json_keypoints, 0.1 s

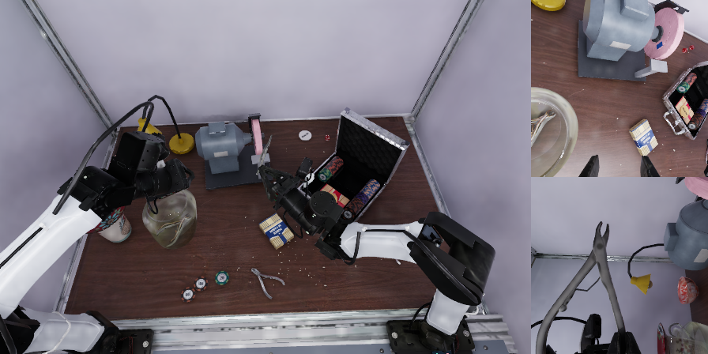R 348 2 261, 76 63 15, 12 9 -99, 6. L 329 194 269, 58 -33 -74, 7 -89 46, 33. Camera -90 -2 882, 56 0 -83, -3 -100 -2
{"right": {"points": [256.2, -74.2, 242.7, 346.0, 0.4, 273.4, 349.1, 2.7, 247.6]}, "left": {"points": [258.9, 233.7, 358.1, 330.7, 170.1, 281.4, 326.8, 217.0, 257.1]}}

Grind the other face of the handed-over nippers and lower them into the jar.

{"right": {"points": [252.6, -68.6, 223.4, 341.3, 10.5, 242.7, 342.8, 11.2, 222.7]}, "left": {"points": [280.6, 188.8, 358.6, 368.4, 112.5, 318.8, 360.6, 144.5, 276.3]}}
